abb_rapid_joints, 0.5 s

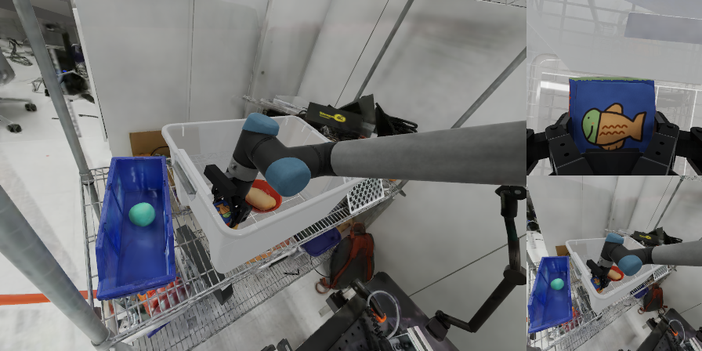R joints -183 -49 88 -127 -79 -102, 682 150 87, -3 19 -98, 99 17 0, 66. Camera 370 371 571, 55 -56 -62, -53 -81 26
MoveAbsJ [-182.6,-48.5,87.8,-126.8,-79.3,-102.5], vmax, fine, tool0;
g_MoveTo 66.1;

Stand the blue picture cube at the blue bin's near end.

MoveAbsJ [-182.2,-54.3,82.1,-116.3,-79.2,-97.0], vmax, fine, tool0;
g_MoveTo 26.3;
